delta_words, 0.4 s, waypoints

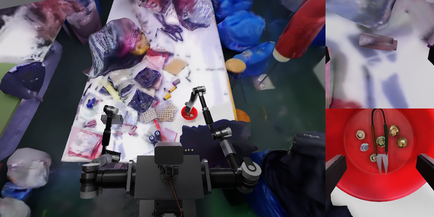R 221 1317 743, 0 100 1, 50 0 87, 60. L -417 1284 578, -3 100 1, 100 3 0, 82. Camera 1415, -2 87 50, 100 2 0

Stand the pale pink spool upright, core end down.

R right 0 tipaway 0 close 1 L left 5 down 7 near 1 tipnear 2 ccw 5 tipright 2
